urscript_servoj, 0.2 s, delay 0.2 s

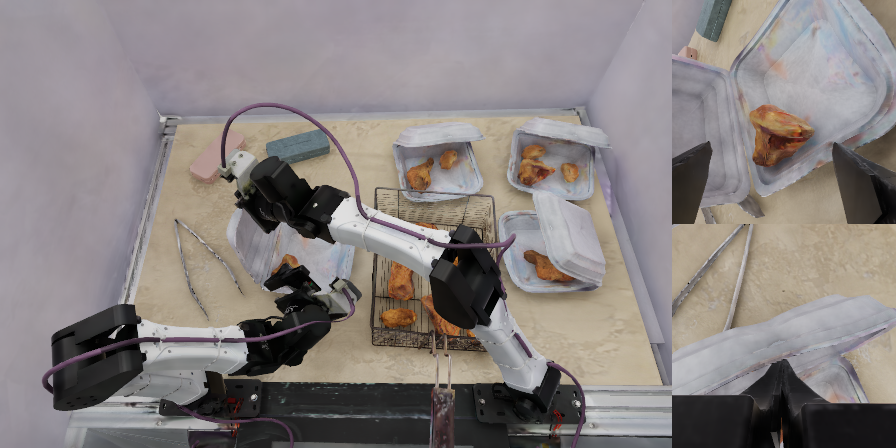R joints 58 129 117 -20 1 -1, 331 227 184, 44 71 -54, 85 -52 0, 0. L joints -69 69 17 15 -54 19, 217 133 98, 92 -16 -36, -38 -58 -72, 87. Camera -157 3 986, 50 6 -87, 3 -100 -5
servoj([1.0142, 2.2533, 2.0421, -0.3477, 0.0138, -0.0192]) # right
rq_move(255) # right
servoj([-1.2125, 1.2110, 0.3005, 0.2618, -0.9383, 0.3383]) # left
rq_move(4) # left

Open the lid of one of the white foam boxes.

servoj([1.0208, 2.2553, 2.0492, -0.3537, 0.0298, -0.0183]) # right
rq_move(1) # left
